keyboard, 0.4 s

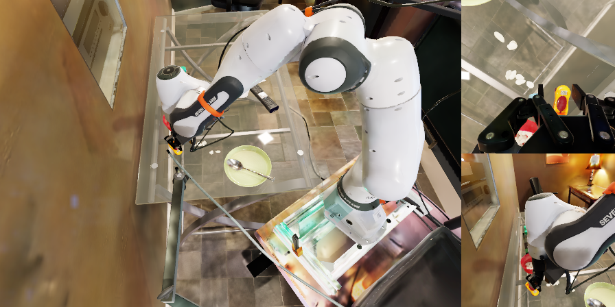R -179 829 554, -2 100 -4, -72 -4 -69, 47. Camera 898, 0 85 53, 100 0 0

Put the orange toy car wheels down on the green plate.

> a21 f12 w7 e1
